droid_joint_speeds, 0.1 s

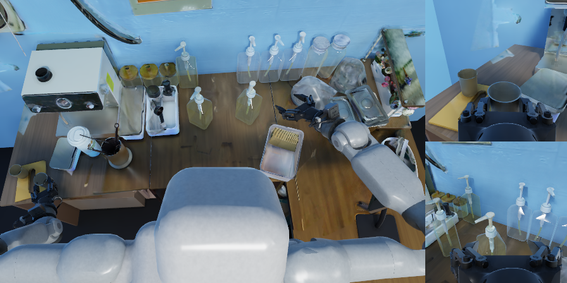R joints 46 4 -92 106 81 -15 -12, 578 -283 317, 72 48 -50, 56 -83 0, 89. L joints -11 1 111 -87 -108 -47 -14, 330 706 89, 77 49 -40, 53 -85 1, 51. Camera -15 -36 1276, 40 2 -91, 1 -100 -2

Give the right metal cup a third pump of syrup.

[0.00, 0.00, 0.00, 0.00, 0.00, 0.00, 0.00, 0.00, 0.06, -0.05, -0.03, 0.10, -0.12, 0.00, 0.11, 0.90]
